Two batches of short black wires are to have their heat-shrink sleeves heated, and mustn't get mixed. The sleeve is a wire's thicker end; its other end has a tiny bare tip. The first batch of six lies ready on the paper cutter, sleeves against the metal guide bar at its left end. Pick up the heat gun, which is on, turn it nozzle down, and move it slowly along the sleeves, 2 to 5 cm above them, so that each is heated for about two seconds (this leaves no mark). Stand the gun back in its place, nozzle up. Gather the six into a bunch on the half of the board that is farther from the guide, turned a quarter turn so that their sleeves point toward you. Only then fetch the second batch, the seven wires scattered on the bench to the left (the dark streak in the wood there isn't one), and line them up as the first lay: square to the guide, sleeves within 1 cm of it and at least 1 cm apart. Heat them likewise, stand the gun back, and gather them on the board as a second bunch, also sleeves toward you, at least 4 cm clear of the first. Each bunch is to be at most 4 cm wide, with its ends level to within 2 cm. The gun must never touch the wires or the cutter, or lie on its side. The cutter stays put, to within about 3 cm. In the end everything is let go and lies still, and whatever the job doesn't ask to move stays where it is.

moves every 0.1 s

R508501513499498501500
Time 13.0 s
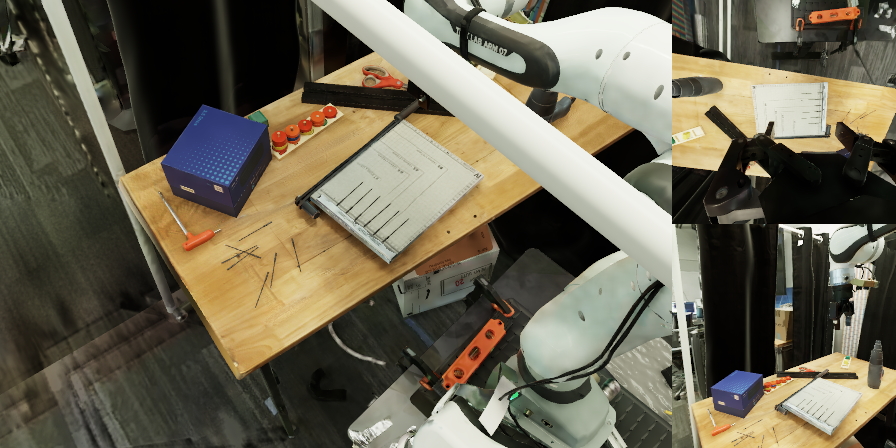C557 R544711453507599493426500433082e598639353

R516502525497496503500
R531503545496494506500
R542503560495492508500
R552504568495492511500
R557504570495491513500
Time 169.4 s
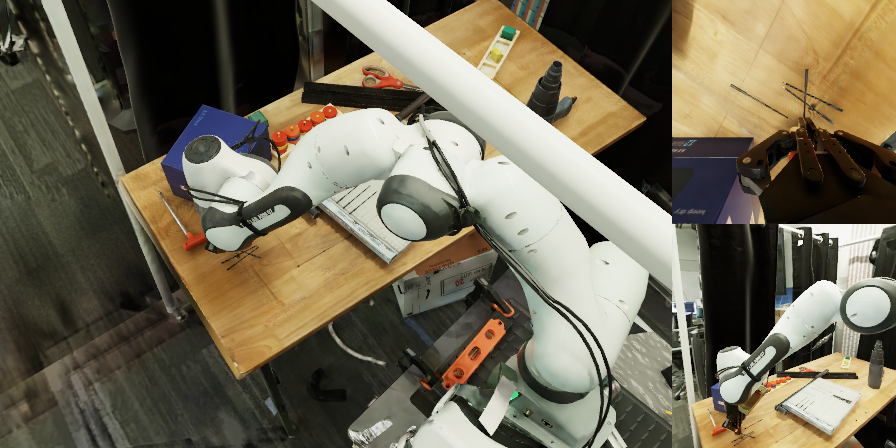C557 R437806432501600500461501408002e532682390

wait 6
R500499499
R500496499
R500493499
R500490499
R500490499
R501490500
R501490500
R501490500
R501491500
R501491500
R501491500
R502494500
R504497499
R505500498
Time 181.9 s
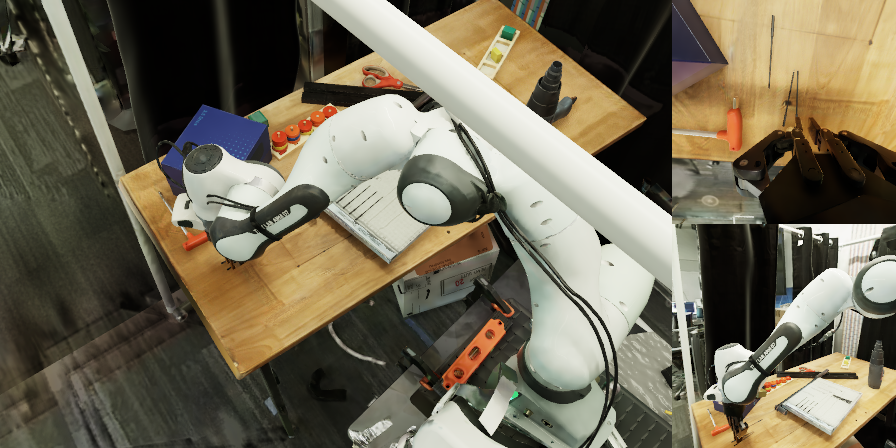C557 R440801420501600499566498425011e538675390

R493512503
R495510502
R497506501
R498501501
R499498500
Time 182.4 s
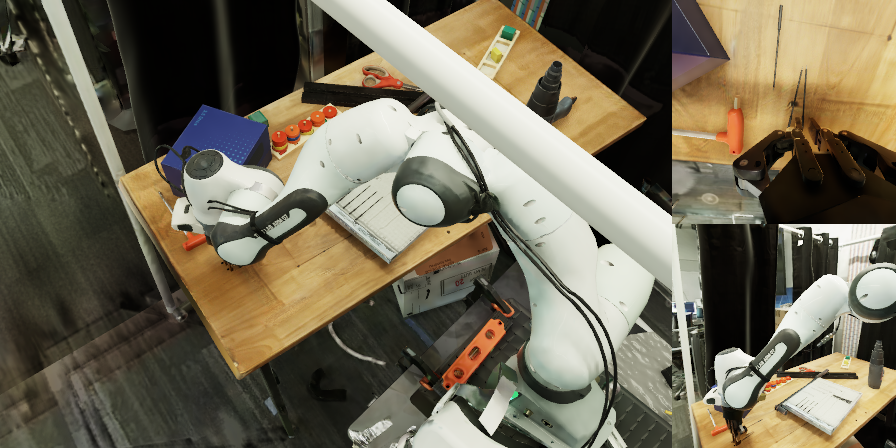C557 R438804421500600500567500425011e536677391

R500497500
R501497499
R502498499
R502498499
R503498499
R503498499
R503498499
R503498499
R503498499
R503498499
R503499499
R503499499
R503499499
R502500499
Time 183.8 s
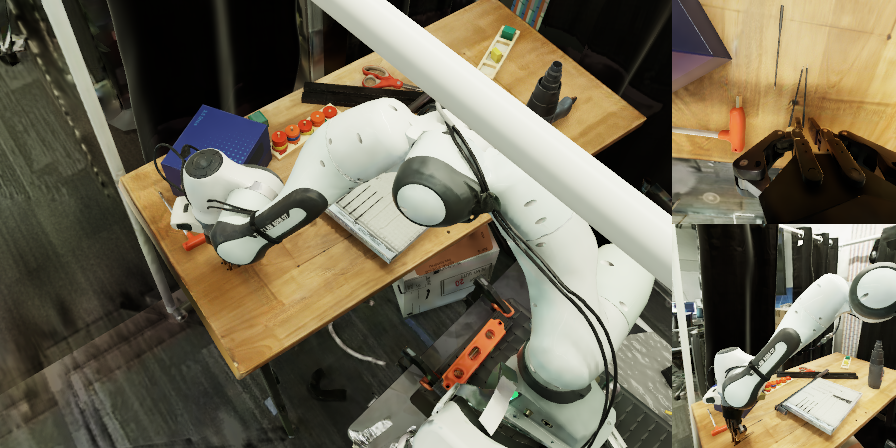C557 R438804421499600500566500425011e537677391

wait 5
R500502501
R501503501
R500505501
R500506501
R500506501
R499505502
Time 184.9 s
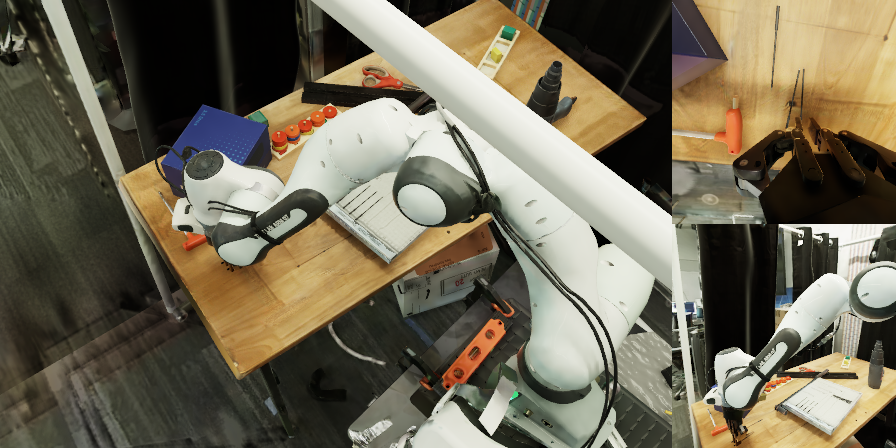C557 R439804420500600500566500425011e537677391

R499505502
R498504502
R498504502
R497504502
R497504501
R497504501
R496503501
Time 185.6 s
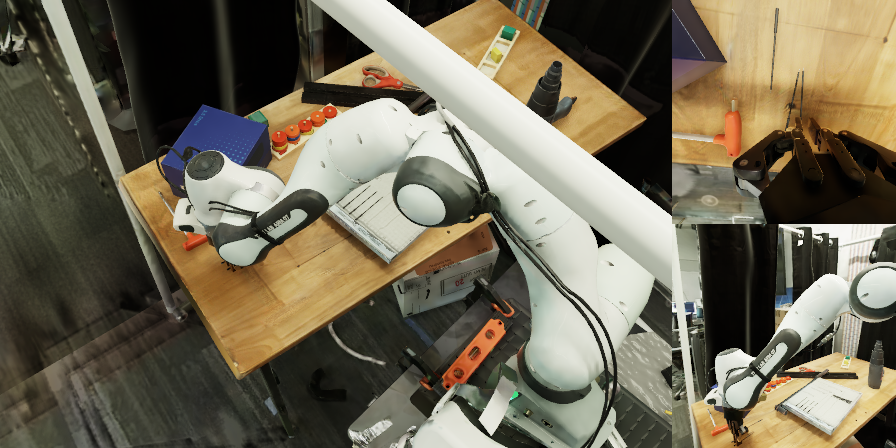C557 R439805420501600500566499425011e537677391

R496502501
R496501501
R496501502
R497500502
R498500502
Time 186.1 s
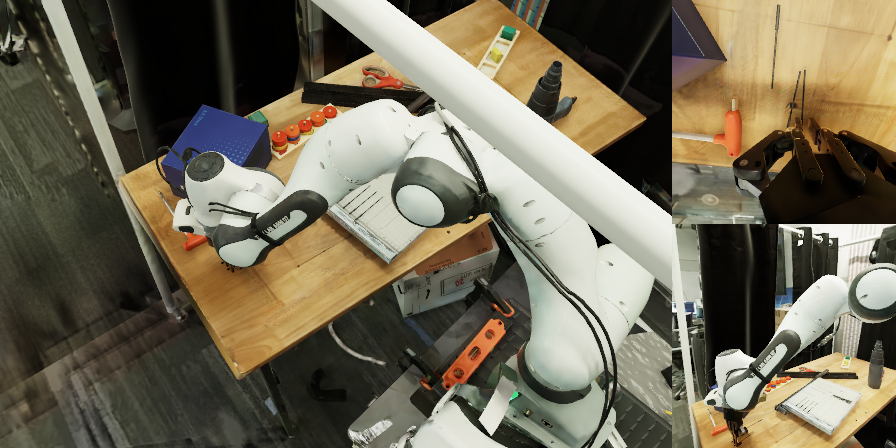C557 R439805420500600500566500425011e536678391

hold
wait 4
R500501499
R500502499
R500503499
R500503500
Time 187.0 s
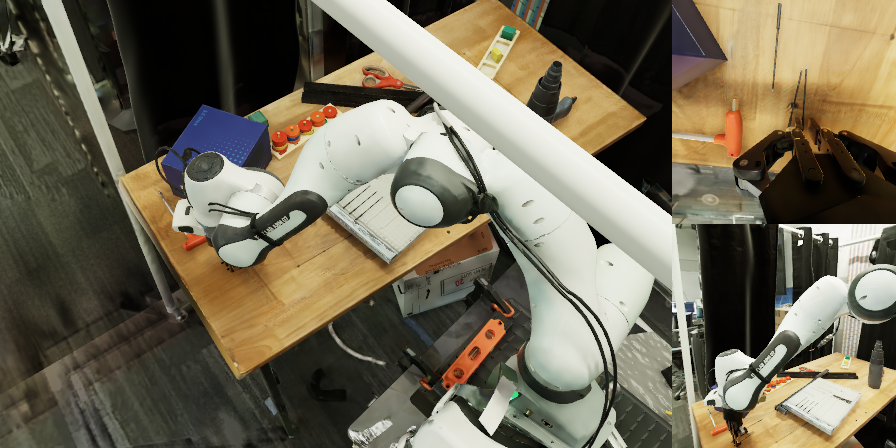C557 R438806420500600500566500425011e536678391

R499503500
R499503501
R499504501
R500505500
R500506500
R500507500
R500507500
R500500500
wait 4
R500501500
R500501500500500500489
R500501500500500500489
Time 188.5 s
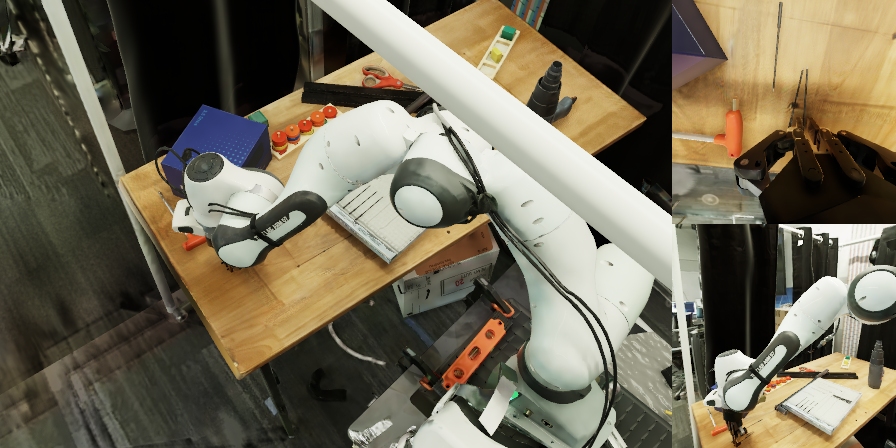C557 R438806421500600500566500425009e536678391

R500501500500500500491
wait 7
R500499500
R500496500
R500493500
R500490500
R500490500
R501491499
R502492499
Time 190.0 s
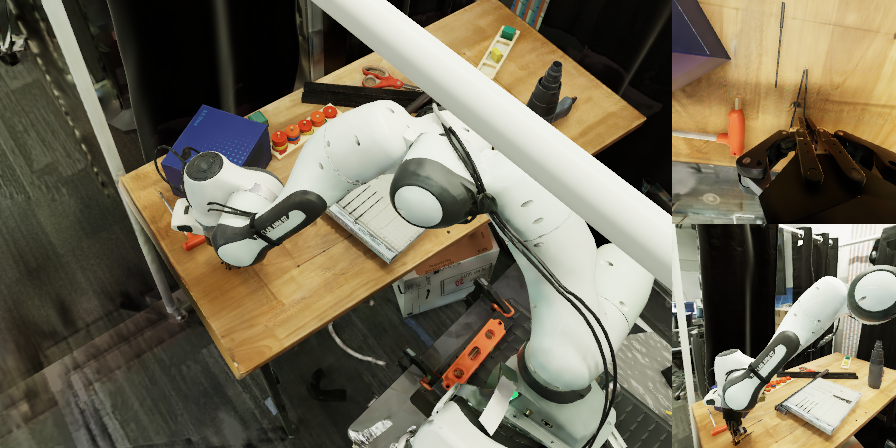C557 R437805421499600500566501425002e536678391

R502492498
R502492498
R502492498
R503492498
R503493498
R504494498
R505496497
R505498496
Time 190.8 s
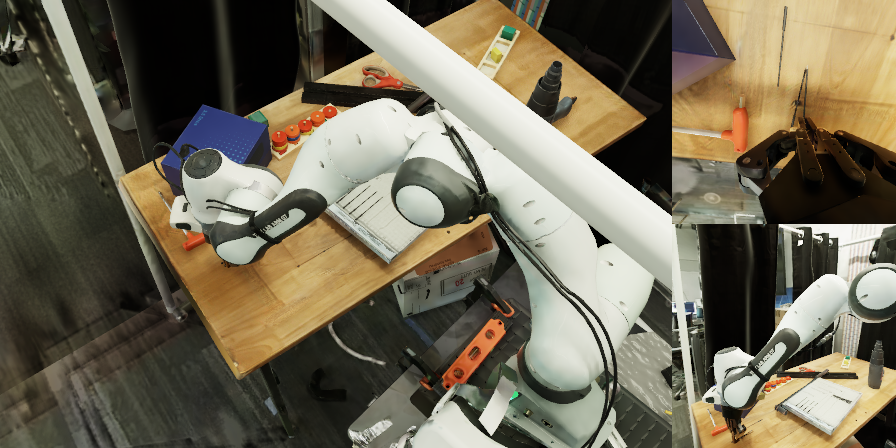C557 R437803421499600501566501425002e536677391

R504500496
R503501497
R502501498
hold
hold
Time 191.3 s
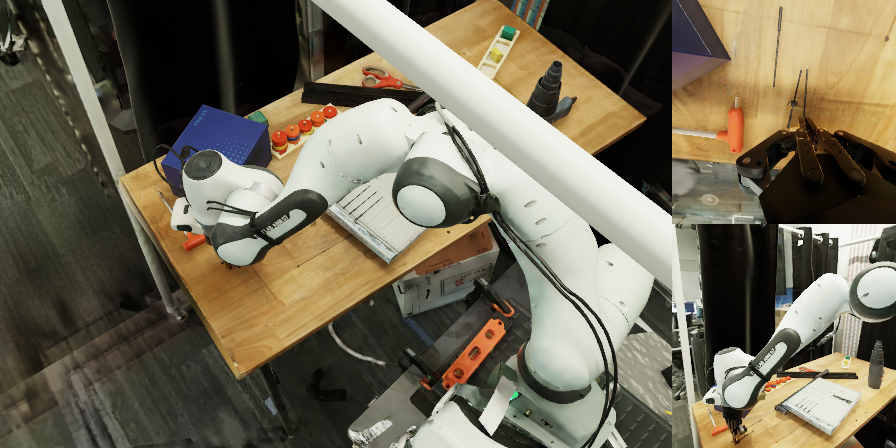C557 R438804420500600501567500426002e536677391

hold
hold
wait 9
R503475502
R507450503
R530444510500499500498
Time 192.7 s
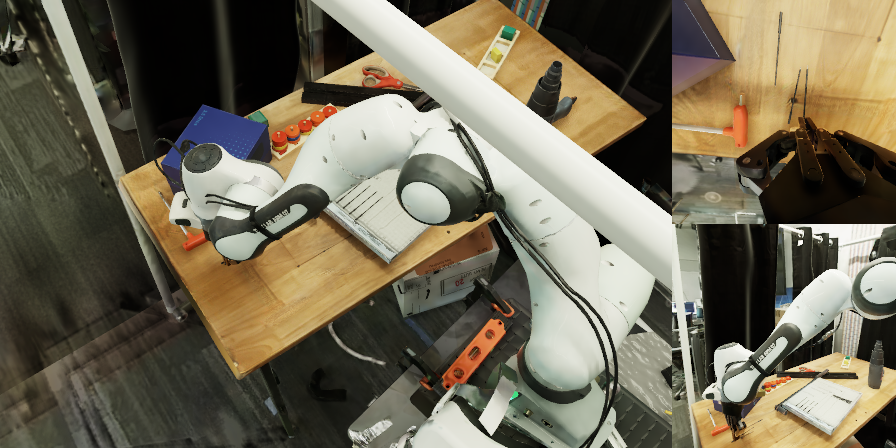C557 R438798421499600500566500425002e539674391

R553447515500498499498
R575466520500497499498
R587484522500497498498
R591495522500497499498
R588499521501497501498
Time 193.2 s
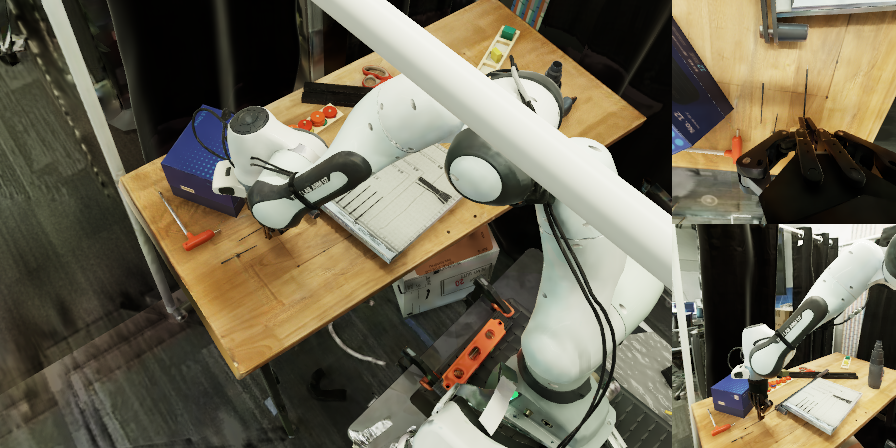C557 R464787430502600499567498426002e555659388

R584499520501497502498
R582497520501497502498
R580494520502497502498
R579493521502496503498
R572493520502496503498
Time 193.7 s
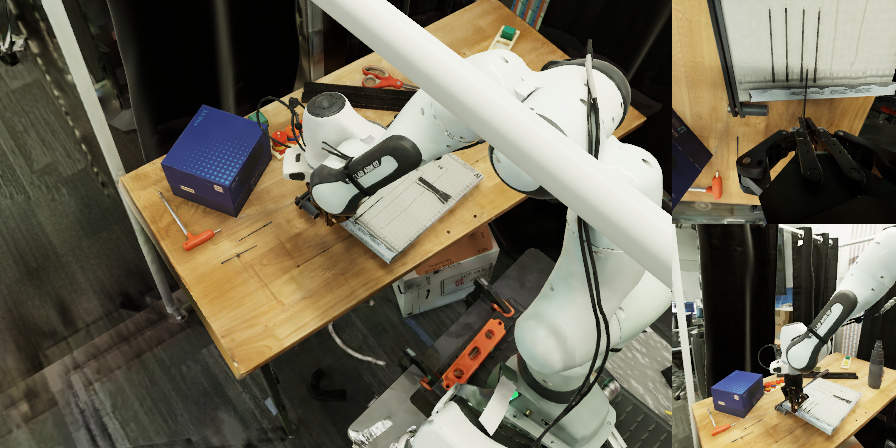C557 R496788438502600497568497427002e569650384

R566493520502497503498
R551498516503497502498
R538502513503497502498
R518508507503498502498
R503512503502498502498
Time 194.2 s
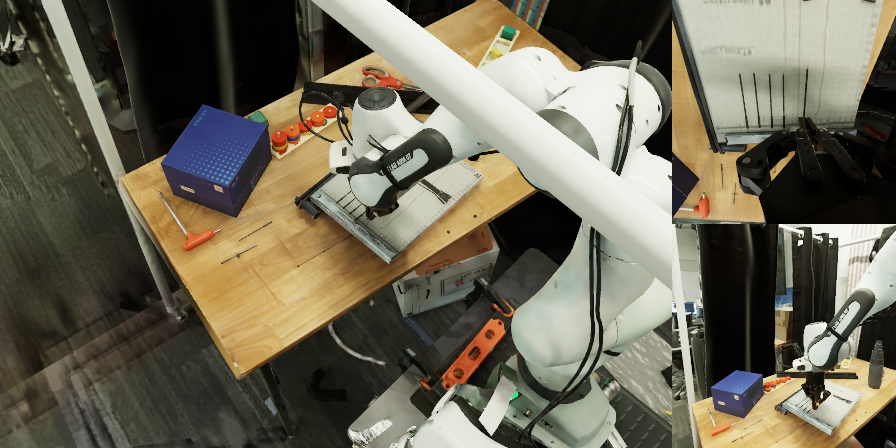C557 R515789442502600498569497428002e576646380

R493512502502498502498
R489512503502498502498
R487512505502498502498
R487511505502498502498
R488509506502498502498
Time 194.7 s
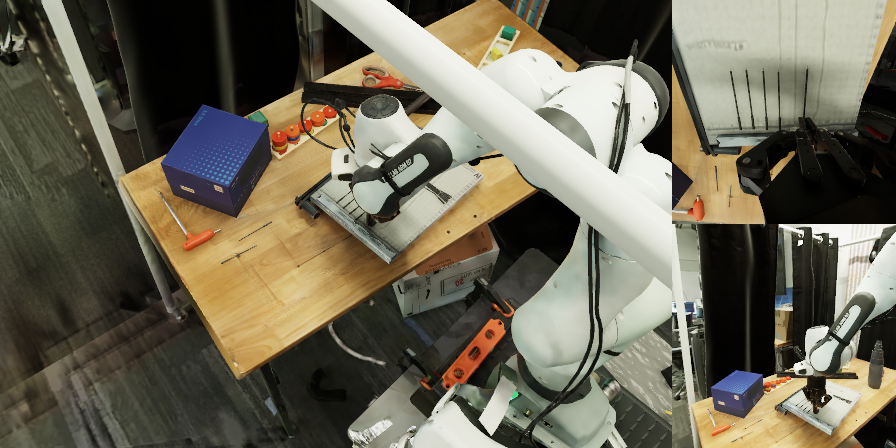C557 R515793440501600498569497428002e575647381

R489507507502498501498
R489505508503498501498
R489503509503498501498
R490503509503498501498
R491503509503499501498
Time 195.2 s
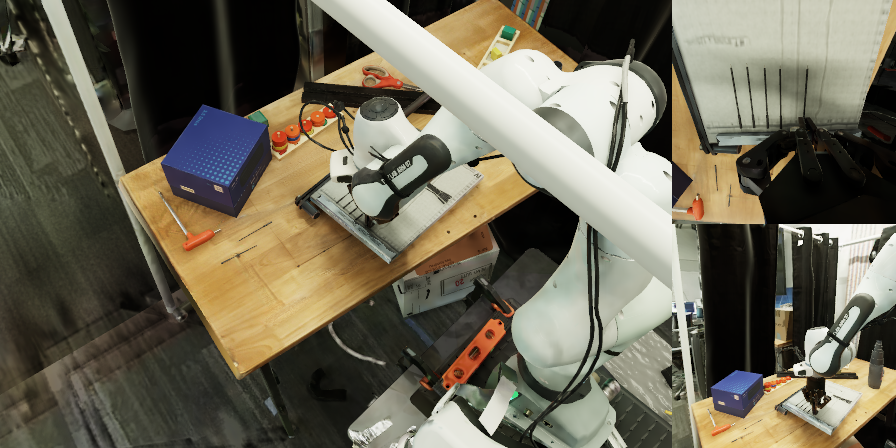C557 R514793440500600498570499428002e575647382

R492503509
R494503507
R496502506
R497501504
R499500502
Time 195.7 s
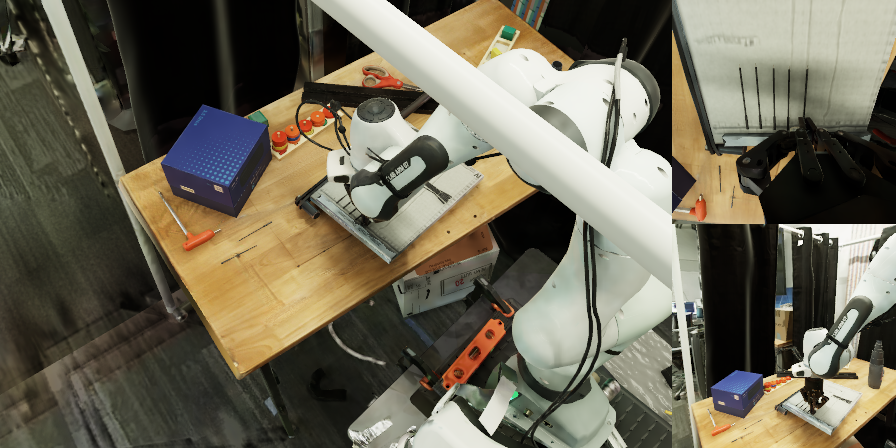C557 R512794442500600500570500429002e574648384

hold
hold
hold
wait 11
R501499499500500500514
R501498499500500500509
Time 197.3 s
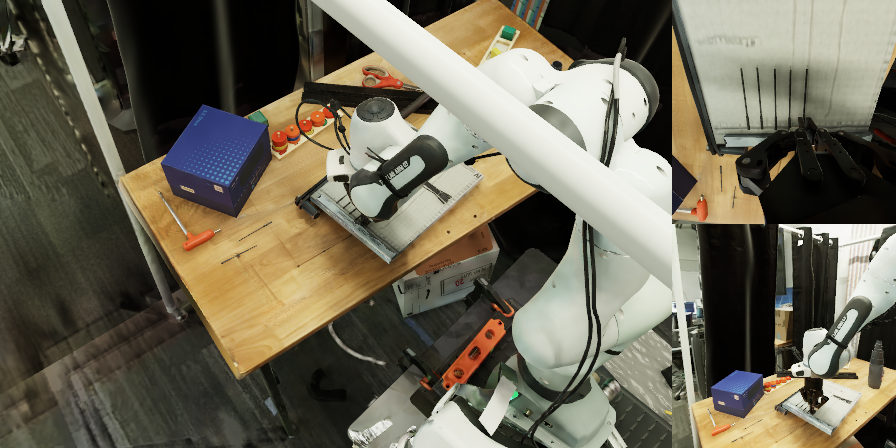C557 R512794442500600500570500429008e573648384

R486482496500501500507
R471465493500502500500
R448466488499504500500
R430473485499506500500
R420486483498507500511
